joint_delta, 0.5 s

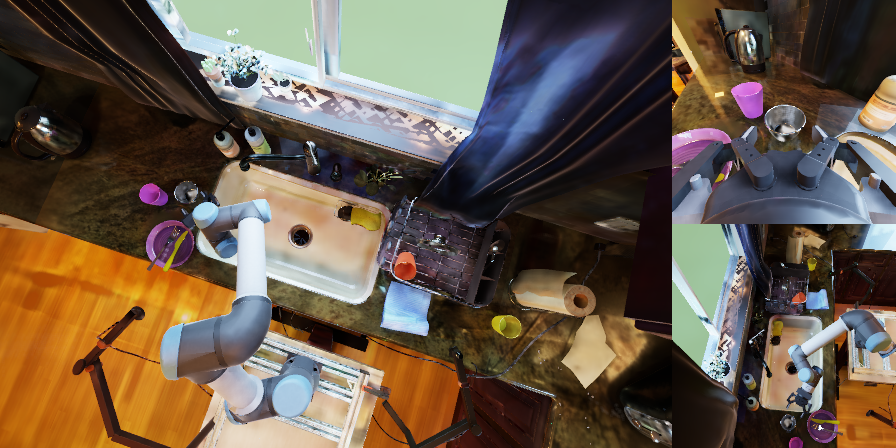R joints -150 -55 87 -1 -299 -196, 493 572 80, 42 79 -45, 89 -46 1, 85. Camera 396 -20 1271, 15 5 -99, 30 -95 0

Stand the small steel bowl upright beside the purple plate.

R499498500500499499501
